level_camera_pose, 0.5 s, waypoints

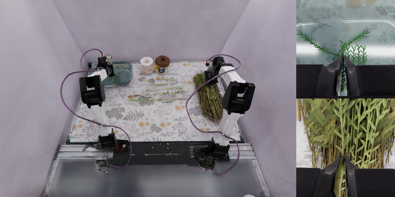R 420 790 589, -1 92 39, 100 0 2, 6. L -319 792 719, -4 65 76, 100 0 5, 5. Camera 850, -2 86 52, 100 3 0
R605697397499592539600500502006 L420698430496565576600500505005

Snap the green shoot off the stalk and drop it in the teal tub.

R605697397499592539600500502026 L420698430496566575600500505023
